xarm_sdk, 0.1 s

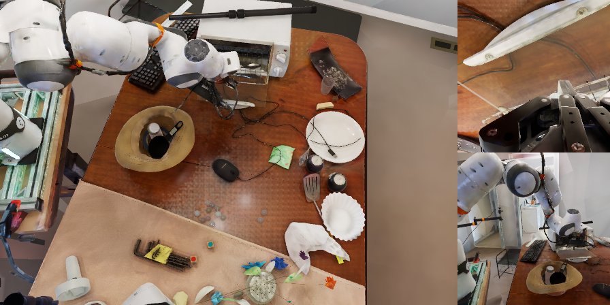R 722 209 95, 29 34 -89, -75 66 1, 0. Camera 660 -554 1078, 4 43 -90, 100 -8 0
arm.set_servo_cartesian([722.5, 208.6, 95.3, 179.6, 26.7, -131.8])
arm.set_gripper_position(0)

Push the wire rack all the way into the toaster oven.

arm.set_servo_cartesian([733.7, 232.6, 66.4, 179.7, 32.7, -126.2])
